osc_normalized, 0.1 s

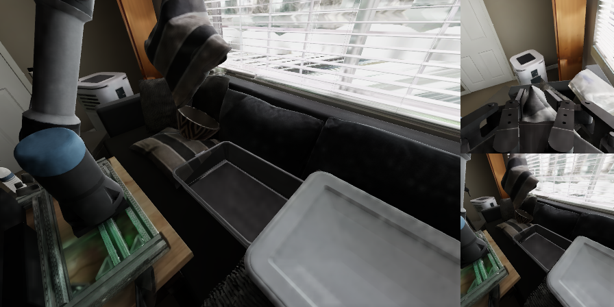R 660 391 913, -7 91 -41, 98 0 -18, 27. Camera 67 -539 782, 52 59 -62, 71 -70 -6

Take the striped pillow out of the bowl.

[0.018, 0.031, -0.190, 0.070, 0.091, -0.007, 1.00]
